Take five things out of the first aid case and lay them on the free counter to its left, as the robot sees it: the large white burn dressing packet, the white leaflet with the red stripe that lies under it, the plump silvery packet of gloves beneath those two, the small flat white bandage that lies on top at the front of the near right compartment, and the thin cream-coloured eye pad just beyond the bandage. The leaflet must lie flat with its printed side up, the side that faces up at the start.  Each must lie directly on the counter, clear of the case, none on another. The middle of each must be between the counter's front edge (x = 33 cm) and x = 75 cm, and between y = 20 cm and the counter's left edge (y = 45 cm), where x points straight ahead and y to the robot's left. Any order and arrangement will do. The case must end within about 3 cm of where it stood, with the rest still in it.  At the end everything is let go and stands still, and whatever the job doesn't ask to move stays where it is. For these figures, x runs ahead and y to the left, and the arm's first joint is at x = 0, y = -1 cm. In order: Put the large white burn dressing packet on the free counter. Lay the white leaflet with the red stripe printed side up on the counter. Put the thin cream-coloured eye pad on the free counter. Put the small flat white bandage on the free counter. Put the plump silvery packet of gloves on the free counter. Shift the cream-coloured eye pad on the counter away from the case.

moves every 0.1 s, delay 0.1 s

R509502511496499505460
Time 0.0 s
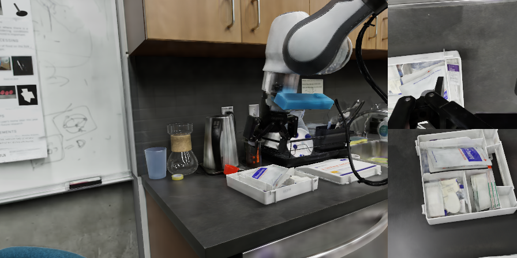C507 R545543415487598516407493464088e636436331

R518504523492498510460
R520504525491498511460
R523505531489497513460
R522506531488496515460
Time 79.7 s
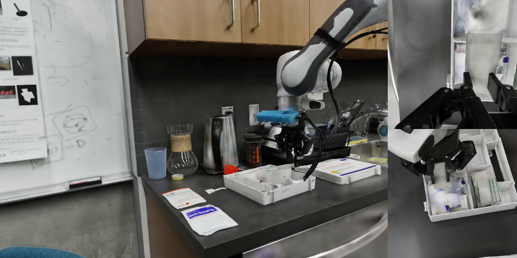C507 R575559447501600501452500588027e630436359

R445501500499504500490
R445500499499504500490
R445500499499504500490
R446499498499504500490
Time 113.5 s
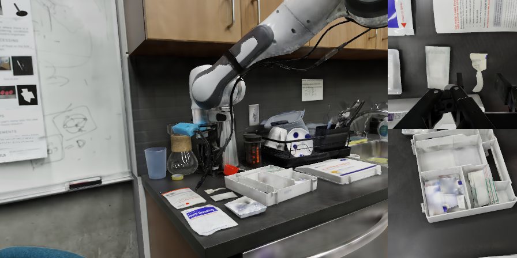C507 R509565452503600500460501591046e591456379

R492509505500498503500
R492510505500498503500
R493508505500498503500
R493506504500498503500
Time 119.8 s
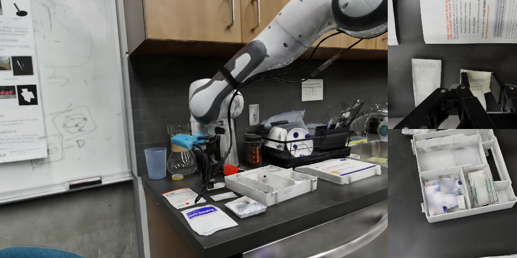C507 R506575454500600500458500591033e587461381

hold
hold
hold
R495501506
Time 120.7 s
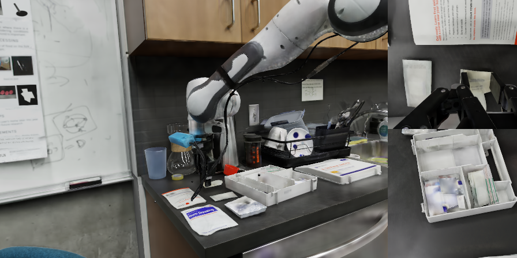C507 R504574456501600501458499591033e586463382

R492511512
R494511510
R496512509
R497512507
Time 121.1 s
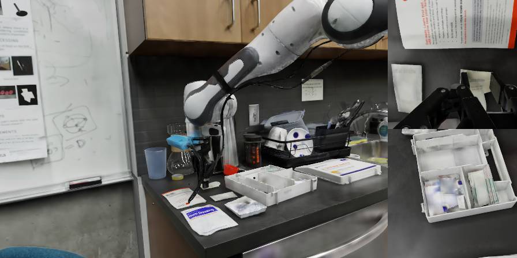C507 R502576459501600501458499591033e584466384

R498510506
R498507505
R498504505499499501514
R498503504499499501512
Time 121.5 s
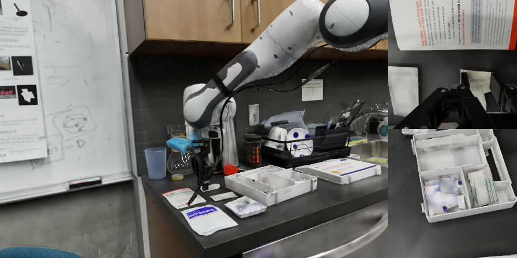C507 R501579460502600501458500591033e583467385

R498503503499499501512
R498503501499499501507
R498502499
R498501498
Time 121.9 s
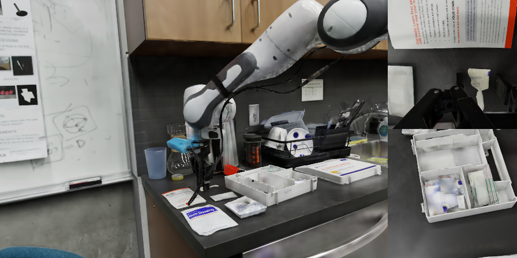C507 R501579461501600501459499591045e582468386

R498500498
R499499498
hold
hold
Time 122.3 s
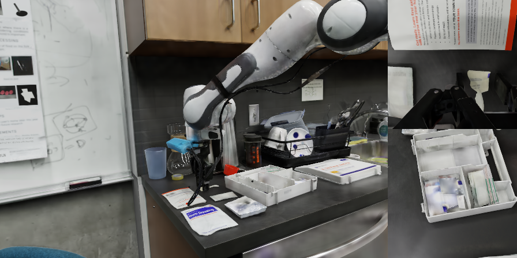C507 R501580461501600501458500591045e582469386

hold
hold
hold
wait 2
R501478499
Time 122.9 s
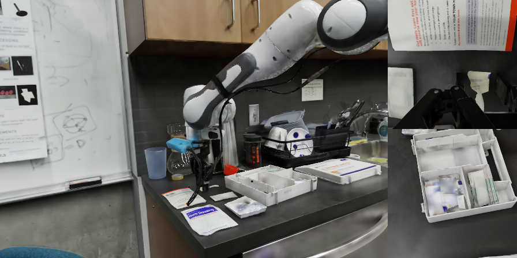C507 R501580461501600500458500591045e583468386

R501457500
R501436499
R502424499
R503420498
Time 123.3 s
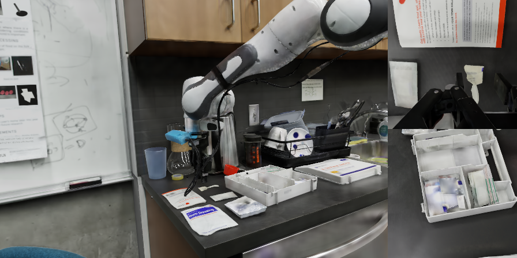C507 R500570461500600500458500591045e584466385

R504423498
R505448499
R505472500
R504493501
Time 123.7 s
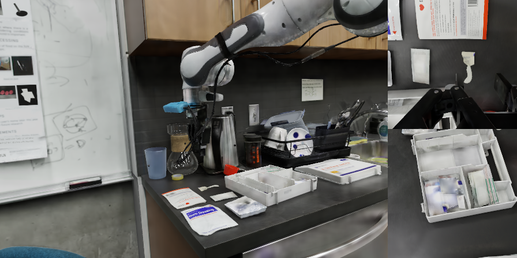C507 R500548460499600500457500591045e588460382

R504503502
R503505503
R503504503
R503503503
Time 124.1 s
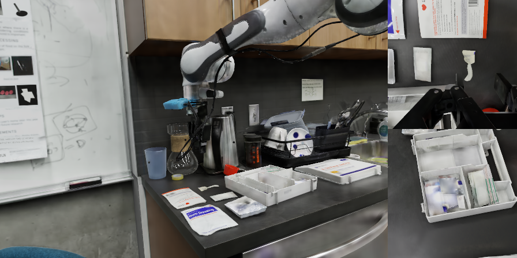C507 R500547460499600499458500591045e589459381

R502502503
R502500503
R501499502
R501499502
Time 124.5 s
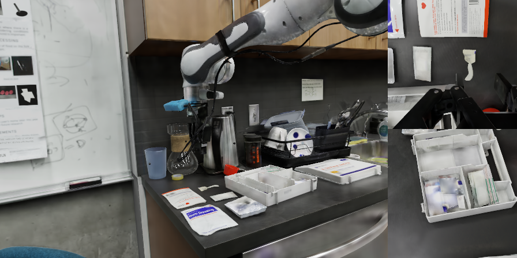C507 R501548460500600499458501591045e589460382

hold
hold
hold
hold
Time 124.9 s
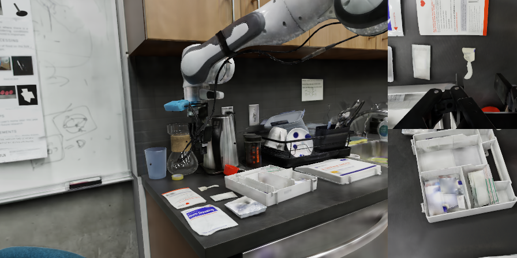C507 R501547461500600500457500590045e589460382

hold
hold
hold
hold
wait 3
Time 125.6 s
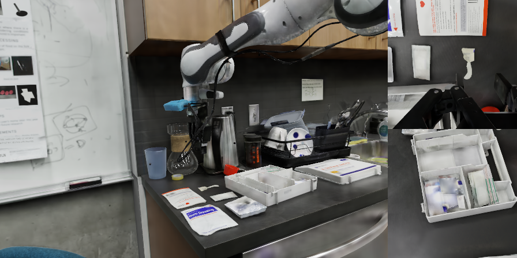C507 R501547461500600500458500591045e588460381

hold
hold
hold
hold
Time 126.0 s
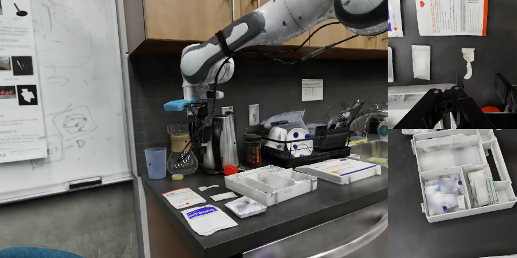C507 R501547461500600500458500591045e588460381

done
